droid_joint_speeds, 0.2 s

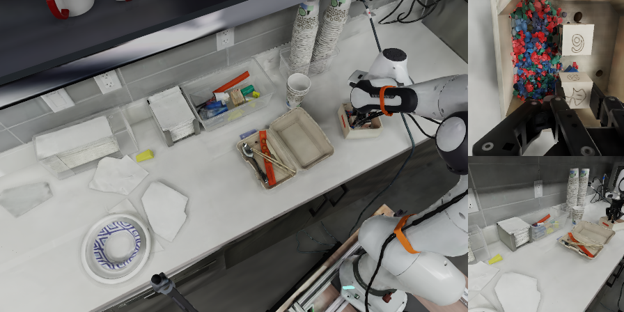R joints -83 22 38 -123 -19 139 -87, 399 -402 54, 0 1 -100, -81 58 0, 30. Camera 173 421 1119, 34 -30 -89, -65 -76 1

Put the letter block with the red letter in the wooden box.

[0.03, 0.01, -0.02, 0.03, 0.01, -0.05, 0.01, 0.50]
